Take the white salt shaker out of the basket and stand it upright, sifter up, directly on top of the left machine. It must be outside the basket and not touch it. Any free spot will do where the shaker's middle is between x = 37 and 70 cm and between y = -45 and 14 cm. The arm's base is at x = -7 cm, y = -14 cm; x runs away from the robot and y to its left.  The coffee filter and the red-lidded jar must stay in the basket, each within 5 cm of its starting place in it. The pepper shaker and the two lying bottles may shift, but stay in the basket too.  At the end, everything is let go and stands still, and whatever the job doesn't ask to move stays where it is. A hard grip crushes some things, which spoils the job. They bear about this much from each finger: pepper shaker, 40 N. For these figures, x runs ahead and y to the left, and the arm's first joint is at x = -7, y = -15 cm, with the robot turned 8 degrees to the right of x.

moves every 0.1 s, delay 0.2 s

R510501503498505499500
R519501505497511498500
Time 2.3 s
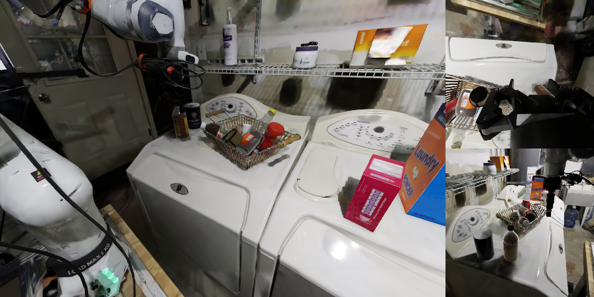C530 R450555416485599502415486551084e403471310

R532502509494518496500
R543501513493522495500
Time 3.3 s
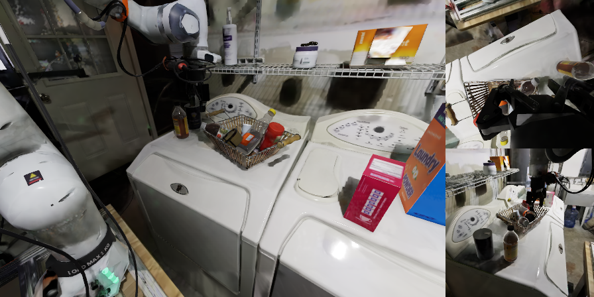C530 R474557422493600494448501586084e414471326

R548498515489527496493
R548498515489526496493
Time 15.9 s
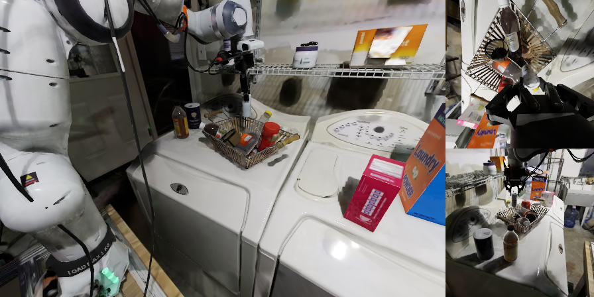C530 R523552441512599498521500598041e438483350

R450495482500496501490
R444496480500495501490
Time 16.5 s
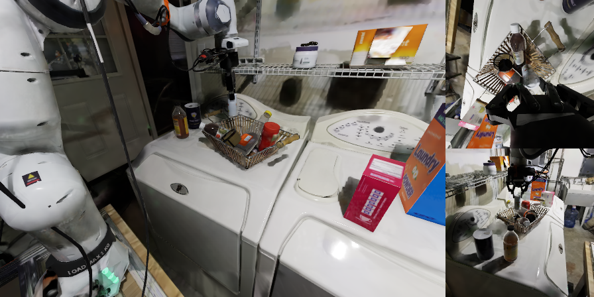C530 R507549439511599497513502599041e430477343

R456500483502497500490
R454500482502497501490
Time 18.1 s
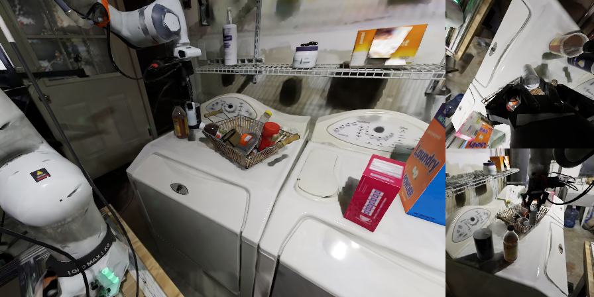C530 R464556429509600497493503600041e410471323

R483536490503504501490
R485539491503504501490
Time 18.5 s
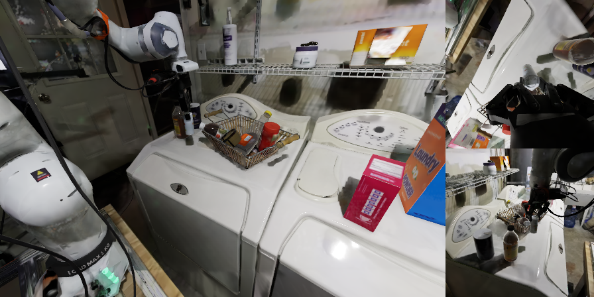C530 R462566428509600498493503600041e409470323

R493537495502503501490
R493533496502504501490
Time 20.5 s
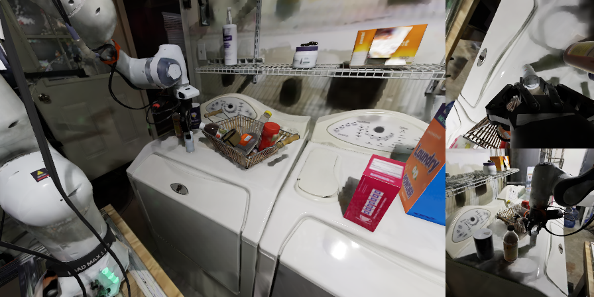C530 R459587428507600500495501600041e413471328

R498504495
R499504495
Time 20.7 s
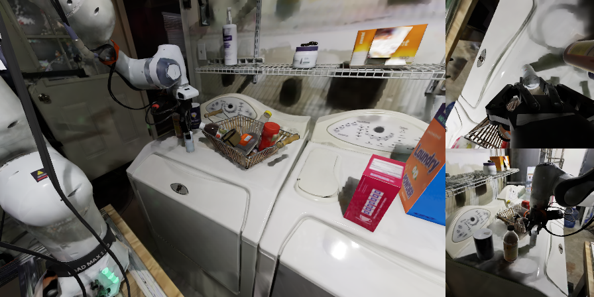C530 R459587428508600500496500600041e412471328

R499504496
R499504496
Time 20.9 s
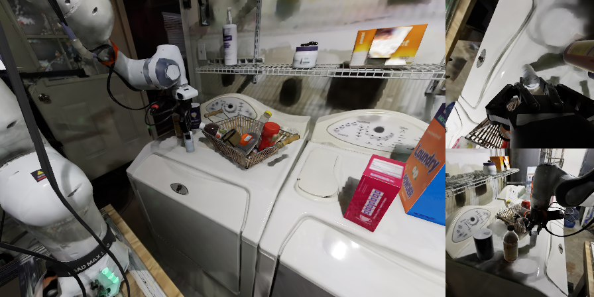C530 R459587428508600501496499600041e412471327

R499504496
R499504496
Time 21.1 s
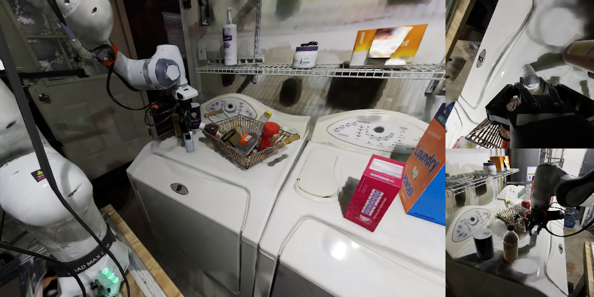C530 R459587428508600501496499600041e412471327

R499504496
R499504496
R499504496
R499504496
R499502496499500501525
R499500496499500501525
R499492496499500501525
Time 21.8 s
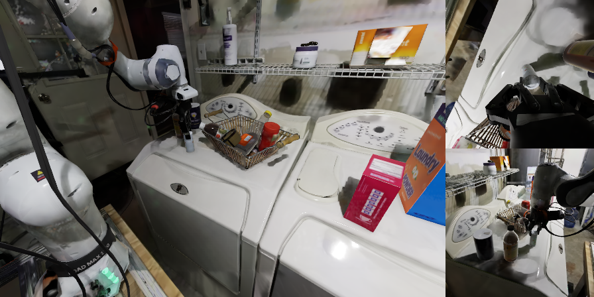C530 R459587428508600501496499600041e412471327

R500481499499500501517
R500460501500500500514
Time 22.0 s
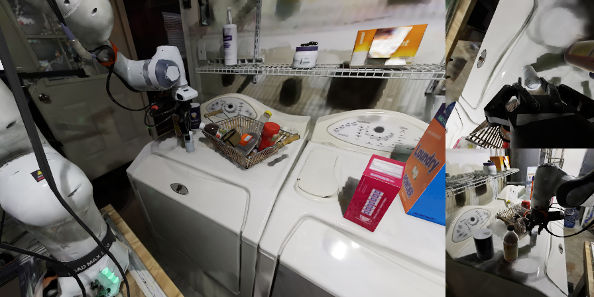C530 R459588426508600500496500600053e412471327

R498444500500499500506
R495431497500499500517
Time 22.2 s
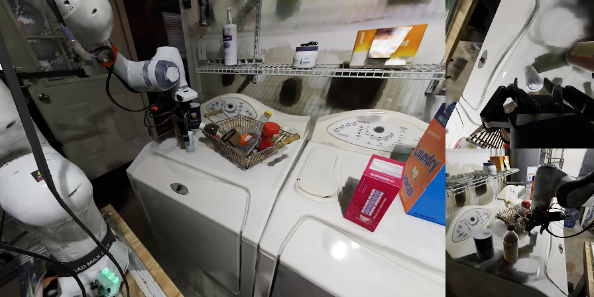C530 R459587426508600500496500600067e411471326

R492425495500499501512
R492442497500499502509
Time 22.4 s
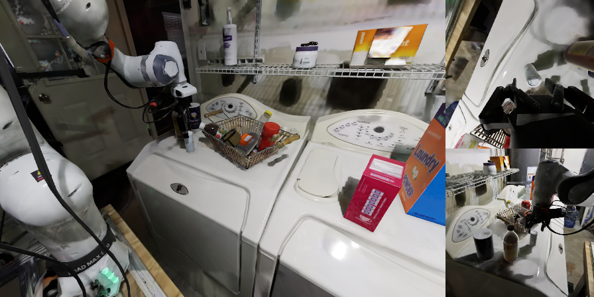C530 R459582425509600500497500600074e410471324

R493461499500499503500
R494478501500499504500
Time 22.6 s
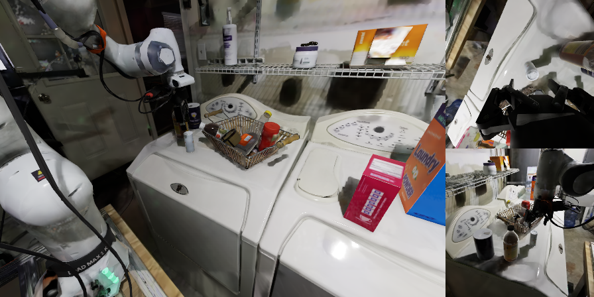C530 R459573424511599500497500600084e407470320

R494487503500499504500
R495489504499498505500
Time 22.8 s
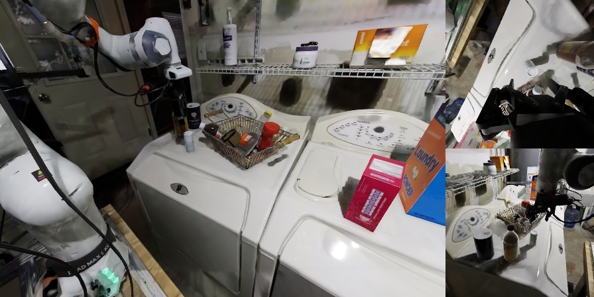C530 R458569424512599501497500600084e406470317

R496489505500498504500
R498491505500498503500
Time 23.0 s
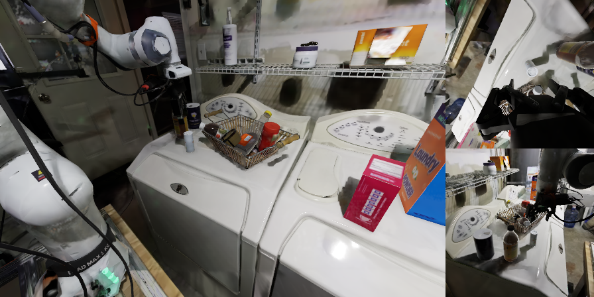C530 R458568423511599500498500600084e406470317

R499495504
R500500502
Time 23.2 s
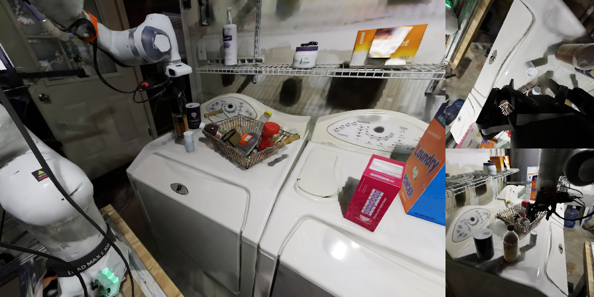C530 R457566424509600500497500600084e406470317

R500502501
R500503501
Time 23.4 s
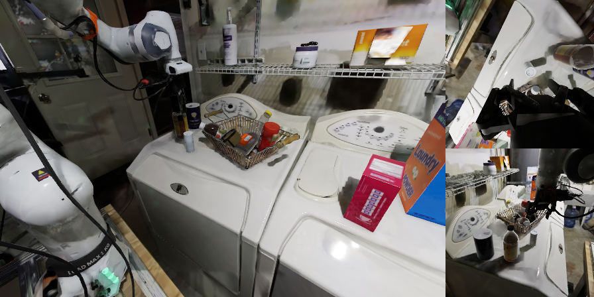C530 R457565424508600501496500600084e406470317

R500502501
R501501500
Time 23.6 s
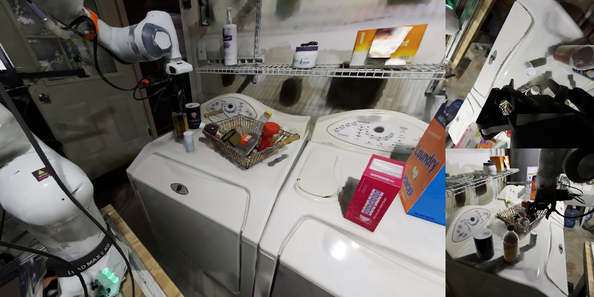C530 R457565424507600500496500600084e406470317

hold
hold
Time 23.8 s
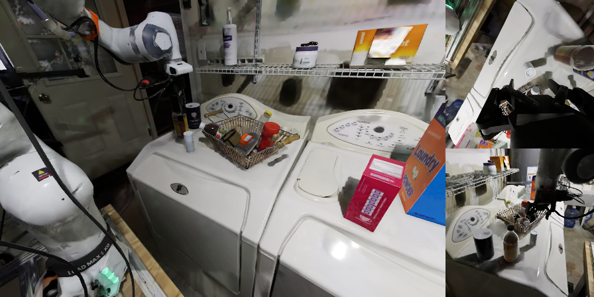C530 R457566424507600500496500600084e406470317

hold
hold
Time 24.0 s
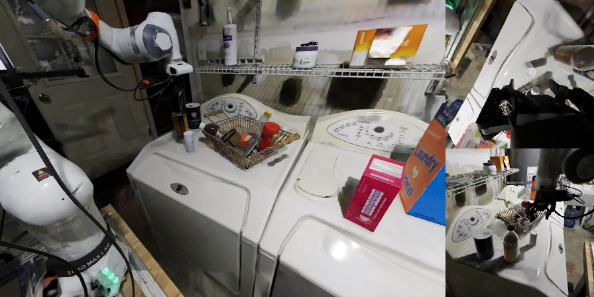C530 R457566424507600500496500600084e406470318

hold
hold
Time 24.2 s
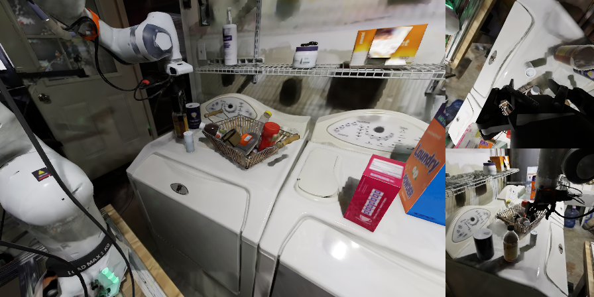C530 R457566424507600500496500600084e406470318

hold
hold
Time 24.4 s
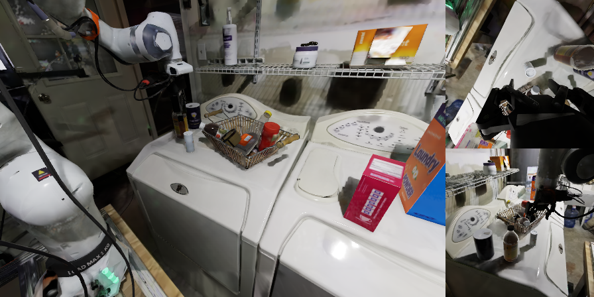C530 R457566424507600500496500600084e406470318

hold
hold
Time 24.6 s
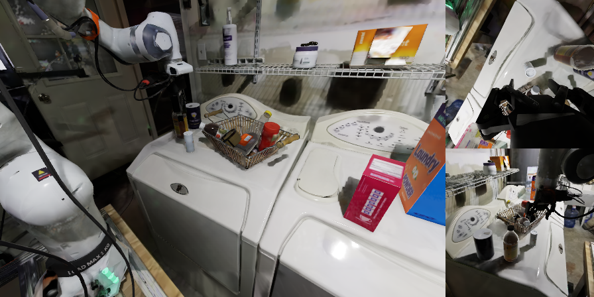C530 R457566424507600500496500600084e406470318

hold
hold
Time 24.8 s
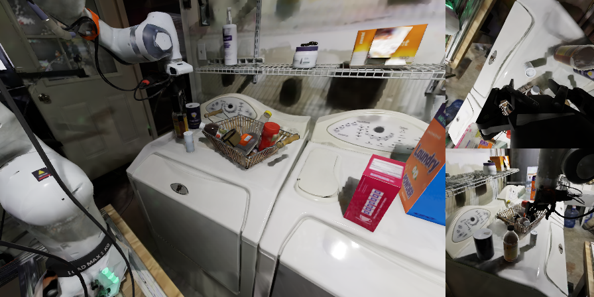C530 R457566424507600500496500600084e406470318

hold
hold
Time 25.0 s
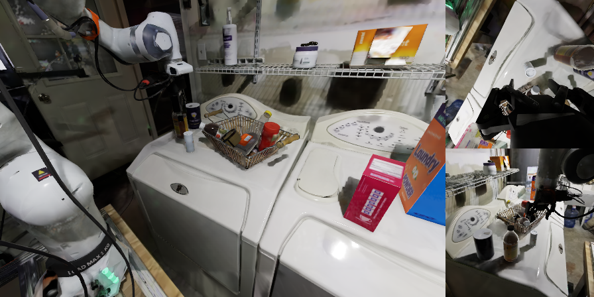C530 R457566424507600500496500600084e406470318

done
